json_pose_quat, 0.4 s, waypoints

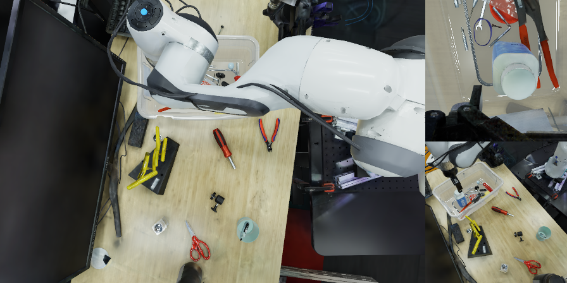R 660 -249 201, -2 1 -100, 15 99 1, 88. Camera 544 3 1029, 0 -5 -100, -100 2 -1
{"arm": {"position": [0.660, -0.249, 0.201], "rotation": [0.008, -0.077, -0.997, -0.005], "gripper": 0.088}}

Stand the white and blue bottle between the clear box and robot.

{"arm": {"position": [0.671, -0.254, 0.105], "rotation": [0.002, -0.075, -0.997, 0.000]}}
